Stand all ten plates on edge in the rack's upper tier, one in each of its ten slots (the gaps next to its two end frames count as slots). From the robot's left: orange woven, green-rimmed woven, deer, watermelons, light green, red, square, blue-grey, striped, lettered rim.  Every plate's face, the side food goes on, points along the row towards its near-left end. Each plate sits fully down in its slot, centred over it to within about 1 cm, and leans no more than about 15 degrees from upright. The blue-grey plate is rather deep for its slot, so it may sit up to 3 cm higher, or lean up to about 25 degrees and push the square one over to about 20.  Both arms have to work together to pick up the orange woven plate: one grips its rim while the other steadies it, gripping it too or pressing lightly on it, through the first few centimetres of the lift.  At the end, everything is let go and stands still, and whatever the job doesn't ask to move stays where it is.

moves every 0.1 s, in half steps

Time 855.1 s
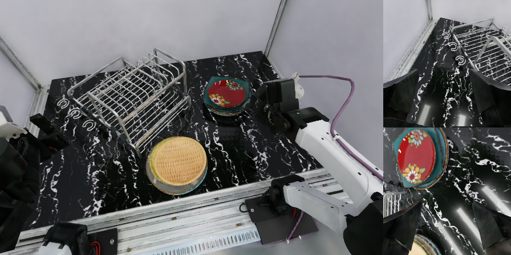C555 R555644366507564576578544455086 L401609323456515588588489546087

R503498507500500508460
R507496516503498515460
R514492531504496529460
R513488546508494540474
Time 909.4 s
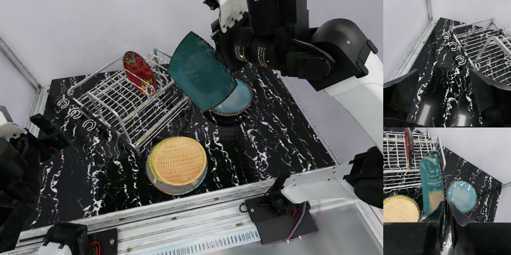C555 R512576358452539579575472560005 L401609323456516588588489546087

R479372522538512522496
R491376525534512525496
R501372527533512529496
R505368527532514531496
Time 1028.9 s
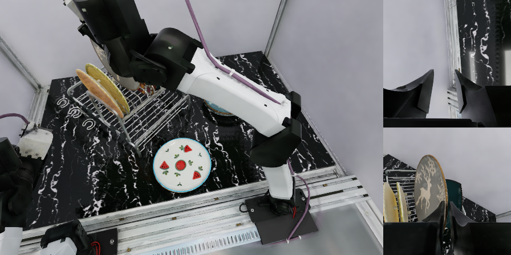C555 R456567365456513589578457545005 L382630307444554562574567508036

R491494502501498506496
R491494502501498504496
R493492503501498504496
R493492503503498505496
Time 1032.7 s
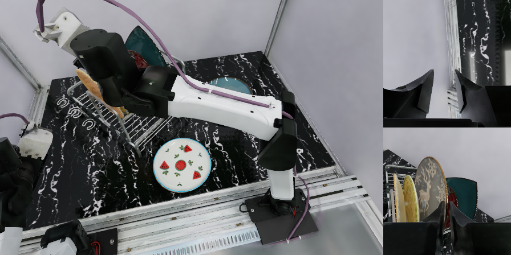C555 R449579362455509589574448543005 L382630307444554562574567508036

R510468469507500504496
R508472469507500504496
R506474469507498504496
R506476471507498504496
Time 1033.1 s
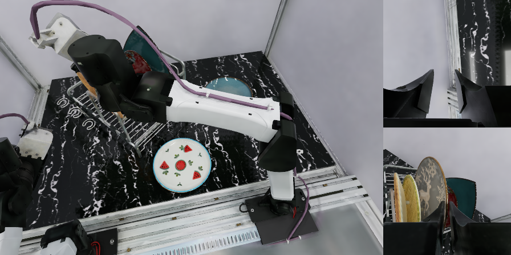C555 R448579360456506589573445540005 L381630307444554562574567508036

R504480470505496503496
R504482470505496503496
R504484470504496503496
R506488473
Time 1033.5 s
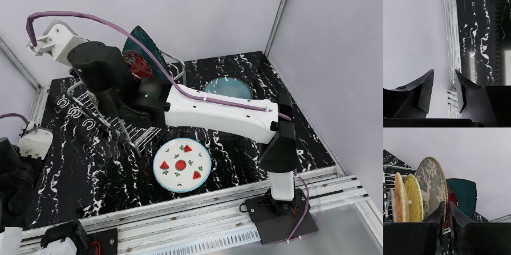C555 R447580359456504590573443539005 L381630307444554562574567508036

R505494475502498502496
R505496475502498502496
R505500475502498500496
R505506476
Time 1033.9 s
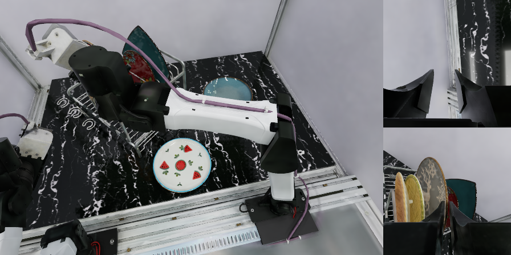C555 R447580358456502590573443538005 L381630307444554562574567508036

R504508478
R504512480498498498496
R504518482499498496496
R504520482497498493496
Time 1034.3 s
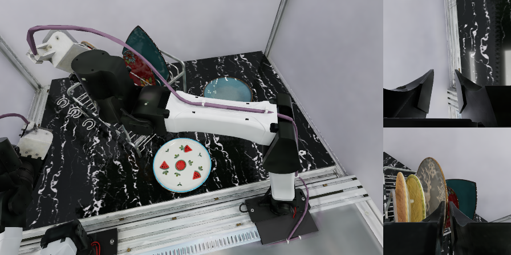C555 R447580357455501590573443537005 L381630307444554562574567508036

R504524482497498493496
R503530484496498491496
R503532484496498491496
R503538486496498489496
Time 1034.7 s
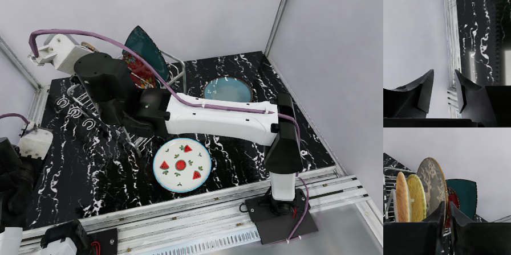C555 R447581357455500589574443537005 L381630307444554562574567508036

R500542488495498487496
R500546490495498487496
R500550490495500485496
R500554492493500482496
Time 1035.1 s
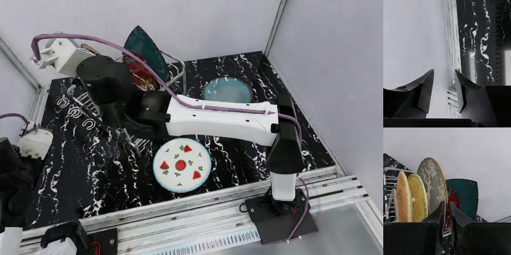C555 R447582357455499589573443537005 L381630307444554562574567508036

R500554492493500482496
R503552495491500484496
R504546499491500486496
R506544499490502488496
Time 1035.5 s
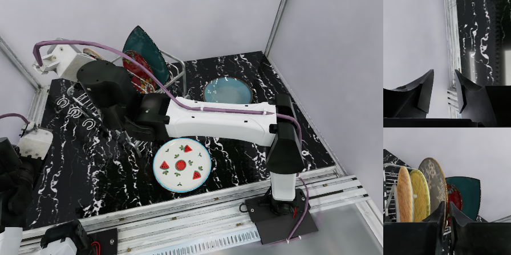C555 R447584357455501589572441537005 L381630307444554562574567508036

R508546502488502489496
R509548504486500489496
R511550506484502491496
R513544507483502492496
R515538505485502493496
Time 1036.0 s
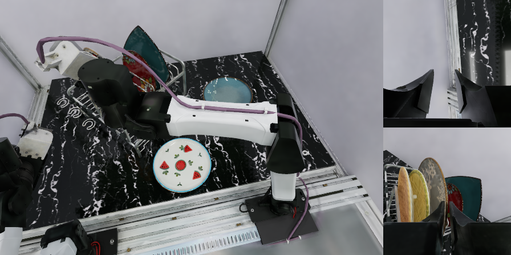C555 R447585357454502589573444539005 L381630307444554562574567508036

R513538505486502491496
R512538502488502489496
R510538502488502489496
R510538500488502489496
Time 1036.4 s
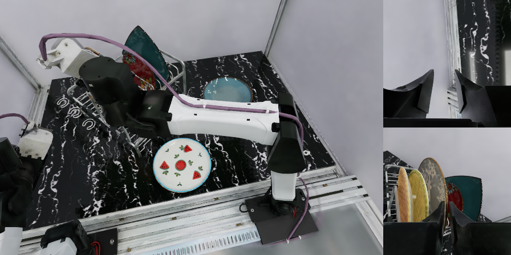C555 R448585358454502589574445539005 L381630307444554562574567508036

R510538502490502488496
R510540500490502488496
R510538500490502488496
R510540500490502488496
R510540500490502488496
R510540500490502488496
R510538500490502488496
R510540500490502488496
R508538500490502488496
R508538500490502488496
R508538500490502488496
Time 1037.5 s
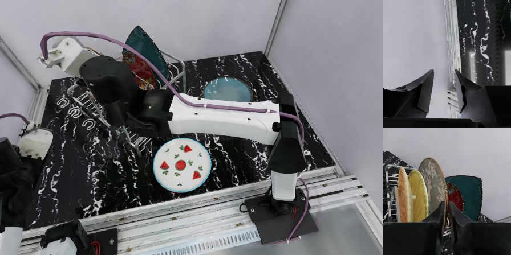C555 R448584358454502589574446540005 L381630307444554562574567508036

R508538500490502488496
R508538500491502486496
R508538500491502486496
R508540500491502486496
R508538500491502486496
R506538499491502486496
R506538499491502486496
R507538497493502486496
R506538499493502486496
R506540499491502486496
R510542500491504484496
R516544503491506482496
R517542506491506482516
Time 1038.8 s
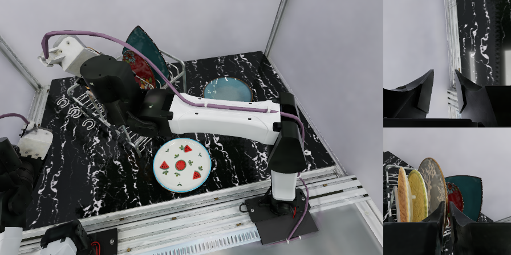C555 R448584358454503589574446540005 L381630307444554562574567508036

R519540506491506482516
R518536500491506482515
R517530487494502478500
R516516462494500478500
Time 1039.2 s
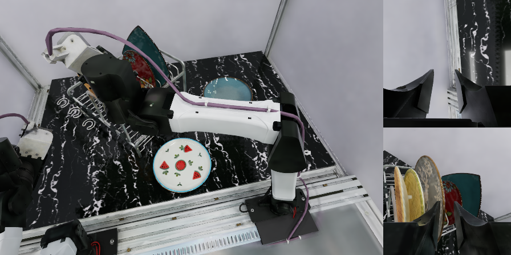C555 R450585359457503590576448538020 L381630307444554562574567508036

R516502440494500478500
R519490418494498480510
R516480403495496483510
R517482416495496485508
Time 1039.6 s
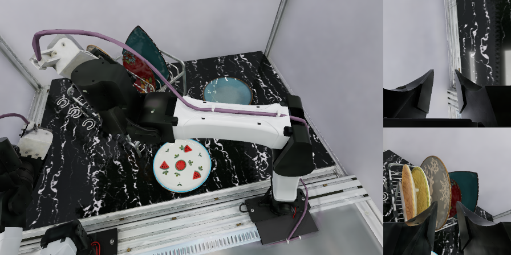C555 R450581349456504590576448540030 L381630307444554562574567508036

R543508437484498491500
R566536454473498494500
R564550468473498492500
R568574475467496491500
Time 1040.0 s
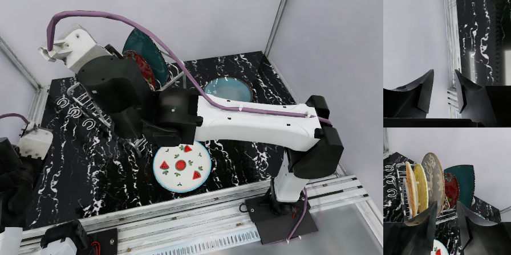C555 R459577344455507589580459544030 L381630307444554562574567508036

R561598482463494490500
R546612485464492485500
R549620490462492486500
R555618499459492490500
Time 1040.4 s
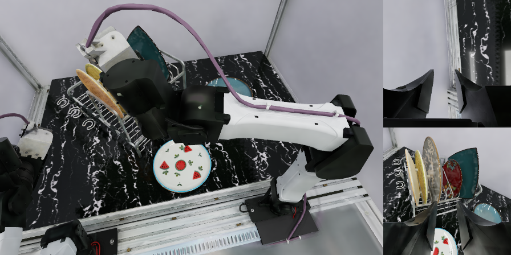C555 R466584343452517586581471551030 L381630307444554562574567508036

R555612499464492488500
R562610498461492492500
R560610496458490496500
R553610492461490492500
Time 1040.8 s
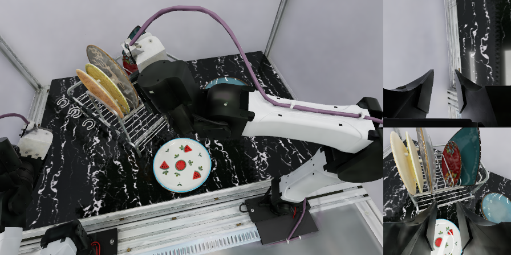C555 R475592345449525583582486555030 L381630307444554562574567508036

R556614495457490491500
R557616491455488493500
R553614490457488489500
R559618490457488491500
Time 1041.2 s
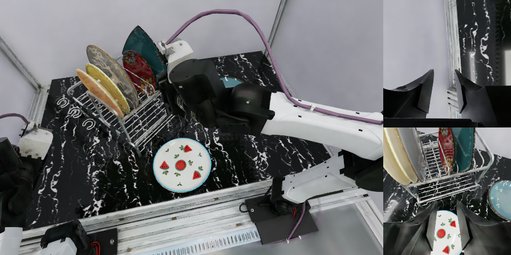C555 R484600348446533577582500557030 L381630307444554562574567508036

R558616485454486495500
R552616484456488493500
R554612485454488497500
R551610482451486500500
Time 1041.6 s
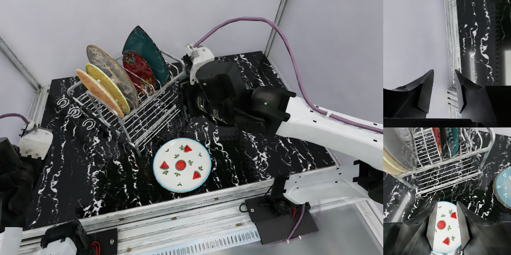C555 R493610349443541571581514557030 L381630307444554562574567508036

R547608481454486497500
R551608482453486501500
R548606477451482502500
R542604474453482501500
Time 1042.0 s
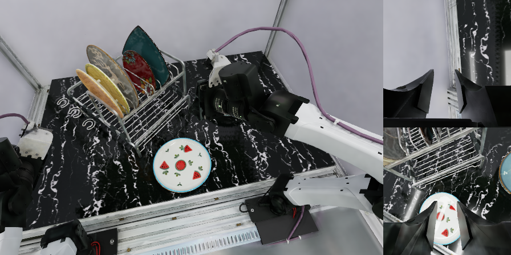C555 R503619352439547564579528555030 L381630307444554562574567508036

R546604477450484504500
R542604472449482508500
R537600469452480506500
R541602470449482508500
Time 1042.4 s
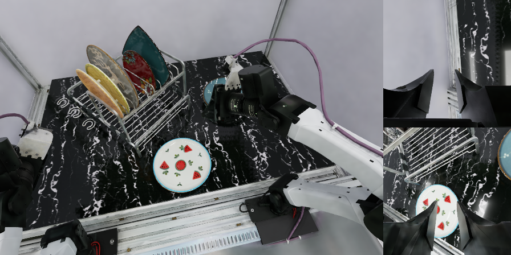C555 R512629355436552557577541549030 L381630307444554562574567508036

R534600464451480510500
R530600461451478510500
R525614458453480509500
R510616453458478508500
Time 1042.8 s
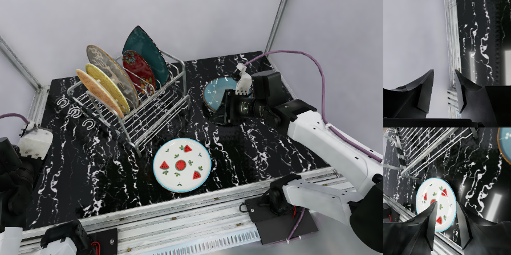C555 R518639355431555548573553543030 L381630307444554562574567508036

R502616451460478508500
R501596455464480505500
R492576460475484503500
R484564458482486500500
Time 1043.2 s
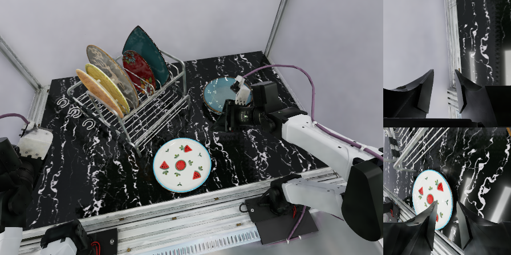C555 R518649354428556541569560540030 L381630307444554562574567508036

R481564455482486498500
R483562456480488498500
R486560458478490496500
R492556460476494495500
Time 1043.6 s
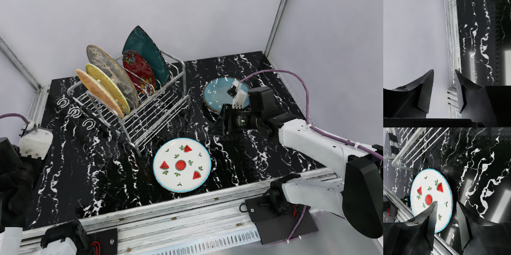C555 R516652352426554540567560544030 L381630307444554562574567508036

R492556460476494495500
R494558460475494493500
R494564458475494493500
R496564458475496491500
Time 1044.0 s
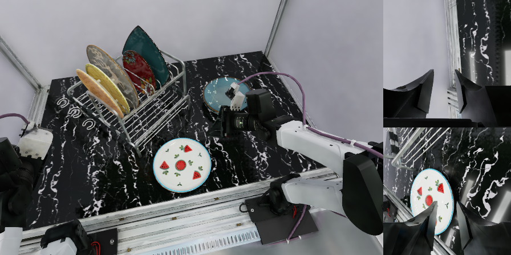C555 R515654352425553540566560545030 L381630307444554562574567508036

R498558459475496491500
R502552462475496491500
R503548464475496491500
R503548464475496491500
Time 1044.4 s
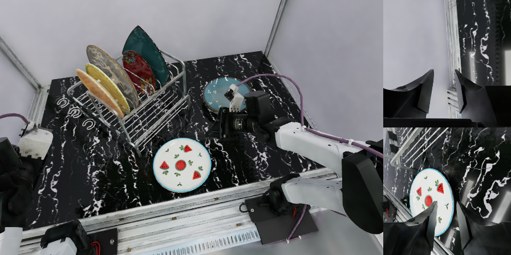C555 R514655352425552540566560545030 L381630307444554562574567508036

R504548462475496491500
R504550462475494491500
R504550460473494490500
R504550460473494490500
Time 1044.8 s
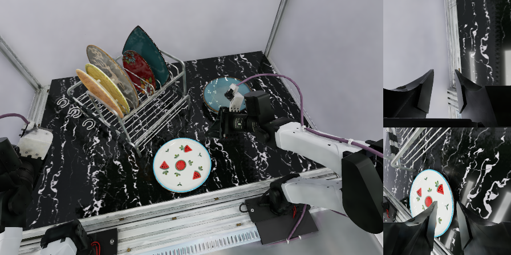C555 R514655352425552541566560545030 L381630307444554562574567508036

R504550458473494490500
R504550458473494490500
R504550458473494490500
R504550458473494490500
R504550458473494490500
R504550458473494490500
R506546460475494491500
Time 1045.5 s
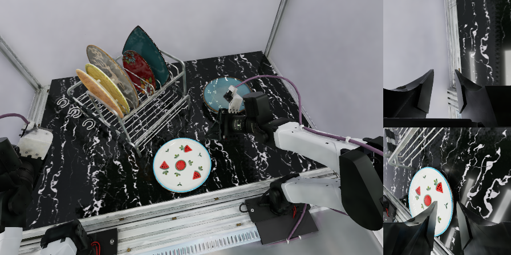C555 R514657351426555538567561543030 L381630307444554562574567508036

R507536467479496494500
R505522475485496495500
R504512480488496498500
R502510482490496498500
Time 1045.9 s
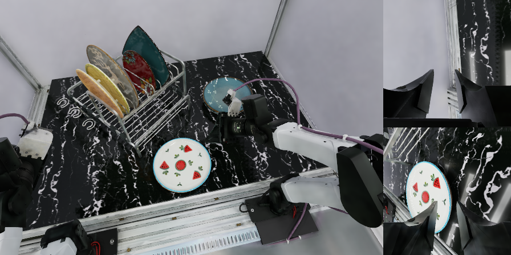C555 R514660349426557536568561541030 L381630307444554562574567508036

R502510482490498498500
R501510484492498498500
R501510484492498498500
R503508484492498498500
R503506486492498498500
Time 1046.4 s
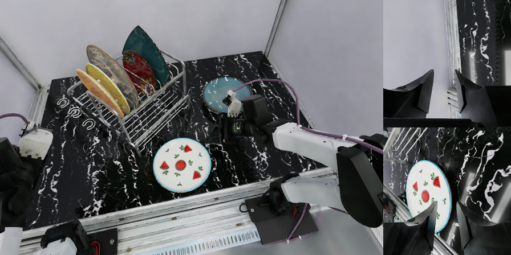C555 R514660348426558535568562540030 L381630307444554562574567508036

R502506488492498498500
R502506488492498498500
R501510484492498498500
R498514479493496496500
R499516477493496496500
R497518477495498497500
R498520481495500495500
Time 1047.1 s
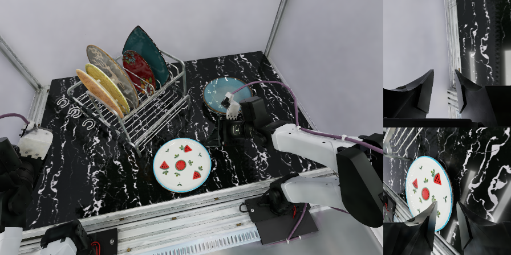C555 R513662346426559533567562541030 L381630307444554562574567508036

R499516485
R498512491
R497514493502502498500
R497514493
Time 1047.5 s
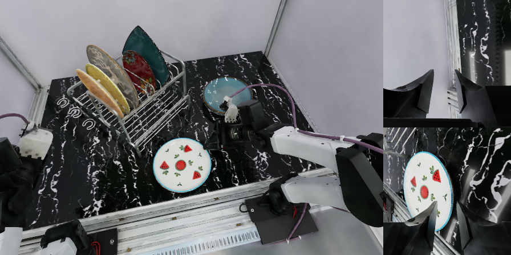C555 R513664344427560532568561541030 L381630307444554562574567508036

R495514495
R491512502
R491510504504502499500
R493514503
